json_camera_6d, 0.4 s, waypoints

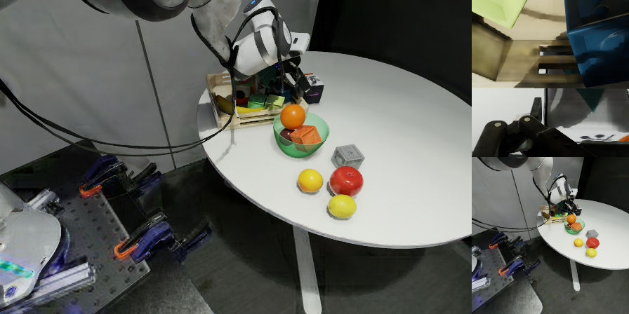R 245 -252 877, 57 45 69, -23 -71 66, 88. Camera 509, 1 -69 -72
{"arm": {"position": [0.245, -0.252, 0.877], "rotation": [-0.786, 0.538, 0.305, -0.233, -0.715, 0.659], "gripper": 0.088}}

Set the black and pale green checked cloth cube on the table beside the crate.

{"arm": {"position": [0.250, -0.247, 0.882], "rotation": [-0.795, 0.532, 0.291, -0.233, -0.711, 0.664], "gripper": 0.088}}
